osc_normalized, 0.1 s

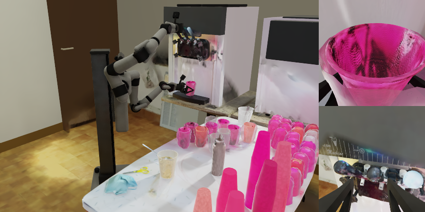R 476 144 659, 50 86 -4, 86 -50 -2, 45. L 610 277 151, 98 10 -18, 10 -100 0, 81. Base. Camera 66 -1941 824, 12 93 -34, 99 -12 0

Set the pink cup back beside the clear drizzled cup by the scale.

[0.000, 0.001, -0.003, 0.000, 0.000, 0.000, -0.01, 0.011, 0.032, -0.020, -0.001, 0.013, 0.010, -0.83, 0.000, 0.000, 0.000]
